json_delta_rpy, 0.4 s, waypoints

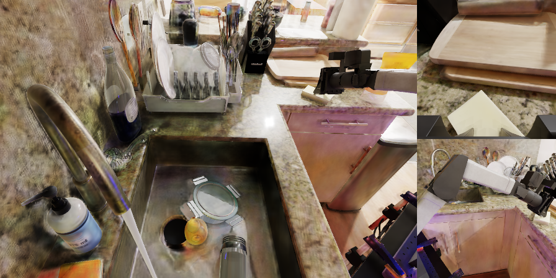R 596 -248 28, 78 -38 -50, -45 -90 -2, 37. Camera 218 612 488, 59 -44 -68, -58 -82 4

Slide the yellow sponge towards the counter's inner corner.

{"arm": {"position": {"x": -29.0, "y": -15.7, "z": 11.4}, "rotation": {"roll": 1.3, "pitch": 4.2, "yaw": -2.7}, "grip": 0.53}}
